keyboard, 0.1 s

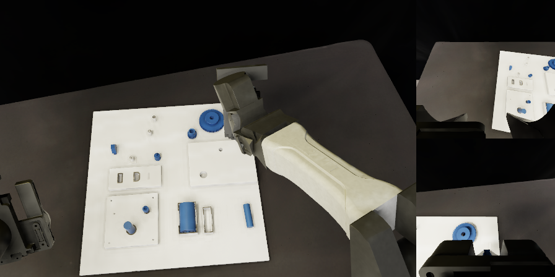R 65 686 380, -3 70 71, 100 -3 7, 10. L -292 544 121, -19 70 69, 97 2 25, 74. Camera 754, 0 89 45, 100 1 0

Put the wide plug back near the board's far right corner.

R> d4 f8 w2 x10
